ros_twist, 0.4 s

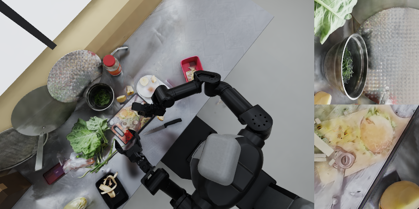R 507 42 21, 44 26 -86, 50 -87 -1, 9. L 483 217 144, 95 -16 -26, -17 -99 0, 92. Camera 341 45 1191, 8 -10 -99, -77 -63 0

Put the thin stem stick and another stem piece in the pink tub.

right_twist: {linear: {x: -0.002, y: -0.013, z: 0.061}, angular: {x: 0.00, y: 0.00, z: 0.00}}
right_gripper: {position: 0.006}
left_twist: {linear: {x: 0.000, y: 0.000, z: 0.000}, angular: {x: 0.00, y: 0.00, z: 0.00}}
left_gripper: {position: 0.092}
